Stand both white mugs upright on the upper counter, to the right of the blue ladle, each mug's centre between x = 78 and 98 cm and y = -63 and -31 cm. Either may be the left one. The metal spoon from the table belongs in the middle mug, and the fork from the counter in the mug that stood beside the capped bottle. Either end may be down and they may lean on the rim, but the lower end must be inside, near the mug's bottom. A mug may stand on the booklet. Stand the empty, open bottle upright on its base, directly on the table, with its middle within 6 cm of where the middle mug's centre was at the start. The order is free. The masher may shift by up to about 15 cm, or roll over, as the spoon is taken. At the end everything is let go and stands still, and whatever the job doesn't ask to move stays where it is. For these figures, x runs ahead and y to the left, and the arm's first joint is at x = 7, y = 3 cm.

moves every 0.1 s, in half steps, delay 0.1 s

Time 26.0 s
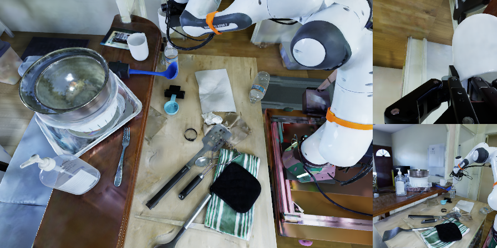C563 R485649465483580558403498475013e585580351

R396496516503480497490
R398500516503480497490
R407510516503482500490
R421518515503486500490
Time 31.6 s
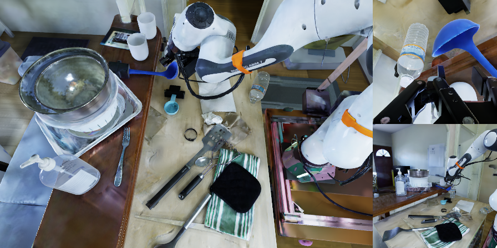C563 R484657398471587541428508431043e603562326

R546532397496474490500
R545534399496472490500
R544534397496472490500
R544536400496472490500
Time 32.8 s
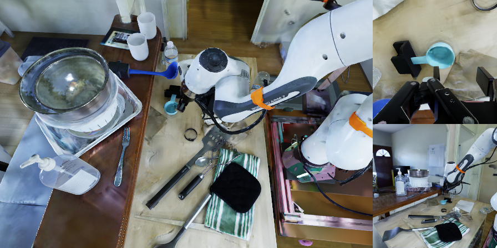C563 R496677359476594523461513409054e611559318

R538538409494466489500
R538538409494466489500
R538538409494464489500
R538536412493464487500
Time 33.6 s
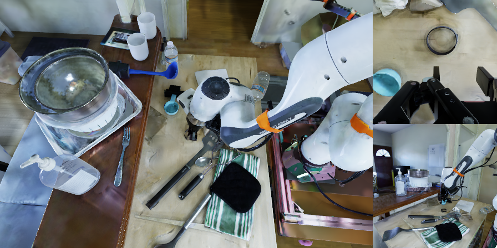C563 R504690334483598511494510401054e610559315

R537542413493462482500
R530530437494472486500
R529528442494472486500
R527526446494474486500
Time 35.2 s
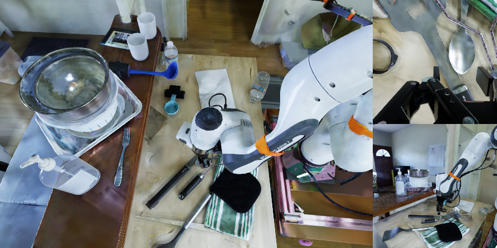C563 R514703311498600503531503405054e604561313

R503496486496494496500
R503496489496496496500
R503496489496496496500
R503496489496496496500
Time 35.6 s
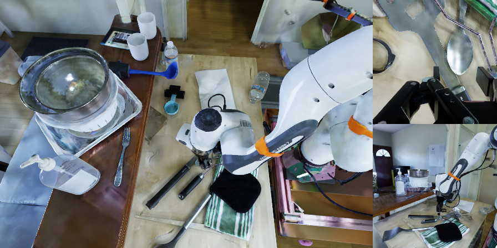C563 R514703310499600502532502405054e603561313

R501496490
R501498496
hold
hold
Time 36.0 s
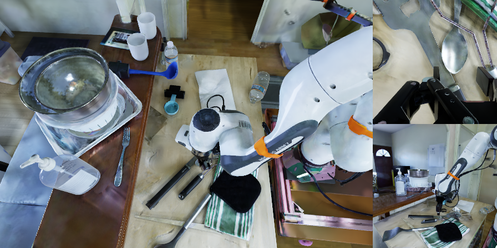C563 R514703308501600501533500406054e603561313

hold
hold
hold
hold
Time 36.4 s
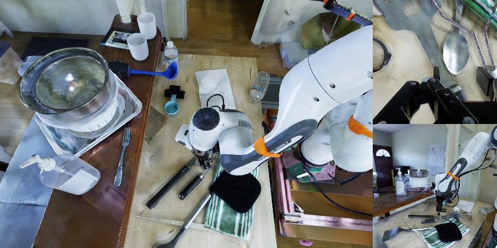C563 R514703309501600500534500406054e603561313

hold
R503520497
R506536497
R506546497
R501544499
R503540503
R506534506503502506500
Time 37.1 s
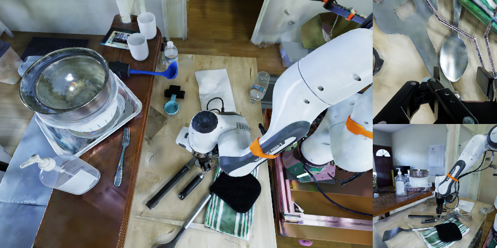C563 R516708308503600499534498406054e600562314

R506528508504502507500
R509524511506502506500
R509522511506502506500
R509522511506502506500
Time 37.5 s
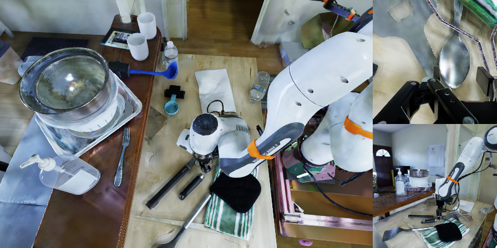C563 R516712307503600499533498406054e597564315

R510524513504502504500
R509520511504502504500
R507514513504500504500
R506510511506500506500
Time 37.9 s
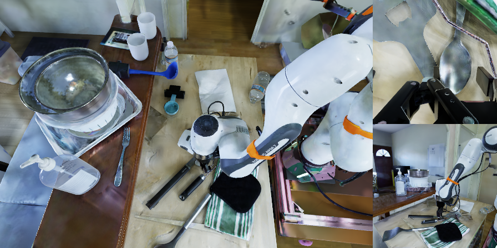C563 R517714308503600498533498406054e595564315

R504506510506500506500
R504504510506500506500
R504504510506502506500
R506504508
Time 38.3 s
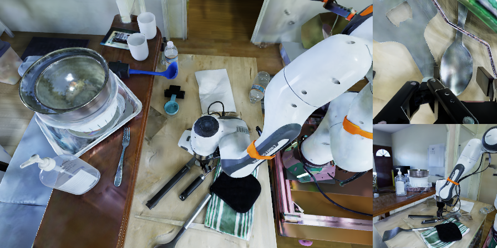C563 R517714308502600499533499406054e595564315

R506502506
R506502506
R507502504
R507502504
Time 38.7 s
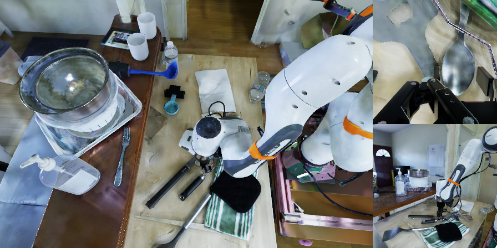C563 R517715308500600501533500406054e595564315

R507502504
R507502504
R506502503
R506502500
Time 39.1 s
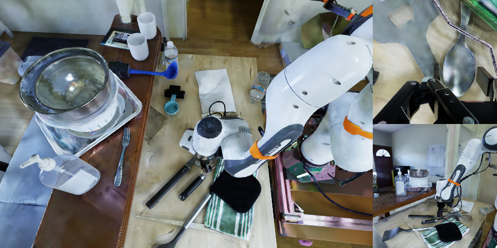C563 R517715309500600501533501405054e595564315

R504502499
R504502499
R504502499
R504502499
R504502499
R504502499
R504502499
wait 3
R506502500499500499491
R508502500499500499491
R508502500499498499460
R508504494499498499460
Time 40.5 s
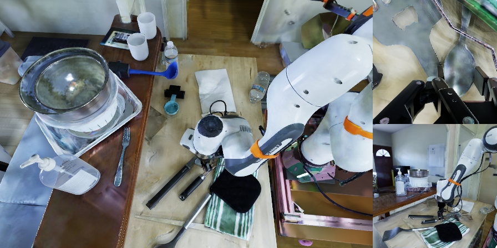C563 R517714310500600501532501405043e596564315

R506506494499498499460
R504506493499498499460
R504506493499498499460
R504506493
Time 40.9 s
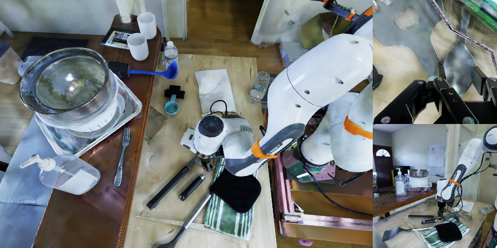C563 R518714310500600502532502405041e596564315

R504506493
R504506493
R504506493
R501498493497498503490
R500490492494498509490
R493490490494498509490
R484488488494498509490
R477486486494498509490
R470486485494498509490
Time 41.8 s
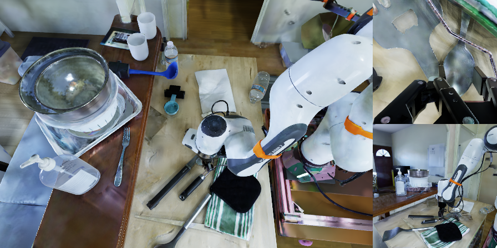C563 R518714310498600501532502405041e597563315

R464484482494498509490
R459482479493498510490
R457482481493498510490
R459484482494498509490
R462484485494498509490
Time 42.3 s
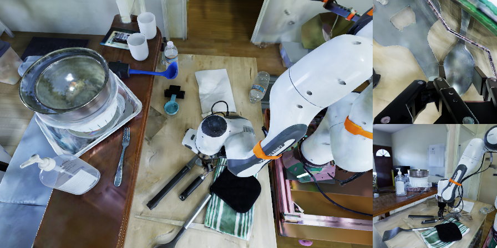C563 R518714309497600501532501405041e597563315

R463484486494498509490
R463484486496498507490
R463484486496498507490
R467486488496498507490
R476492493
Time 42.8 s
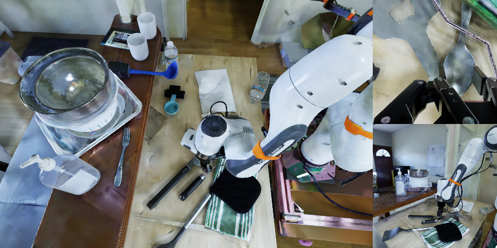C563 R515713308495600500532501405041e597563315

R487496499
R494502503
R499504504
R501502501
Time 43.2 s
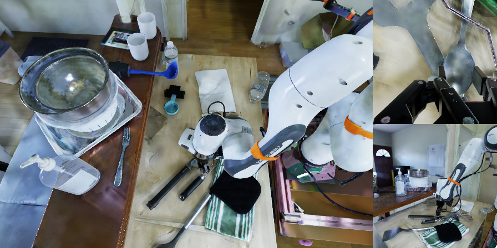C563 R513712307493600498532501405041e597563315

R501502501
hold
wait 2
R479492493500500503490
R456488485499500507490
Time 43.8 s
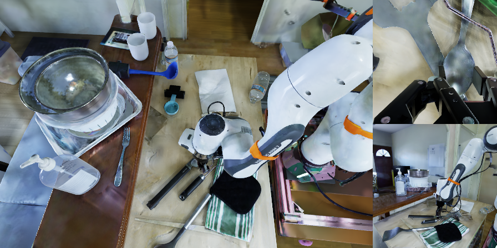C563 R513712307493600498532500405041e596564315

R436480477496500513490
R425476472493500516490
R423472470492500520490
R423470470490500521490
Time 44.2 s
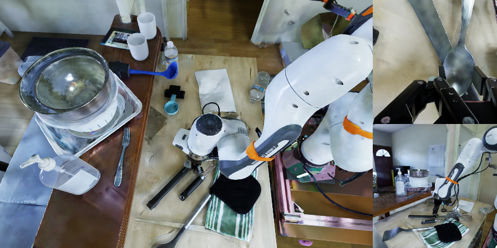C563 R504708304486599496533501406041e595564315

R425470474492500523490
R427470477492500523490
R435464478492500523490
R442460480492500523490
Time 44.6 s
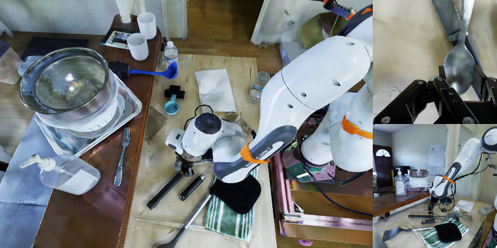C563 R492703300474596492533501405041e593565315

R456446485492500523490
R469434489492500523490
R486426495493500519490
R499418501496498516490
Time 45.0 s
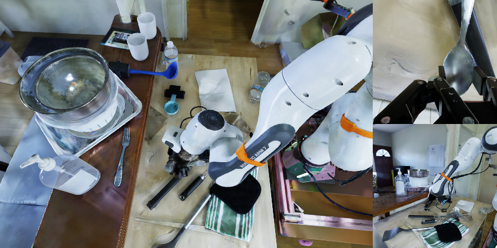C563 R485696297462592487532499405041e594565315

R507436504500498508490
R514458505
R518482504
R523494502
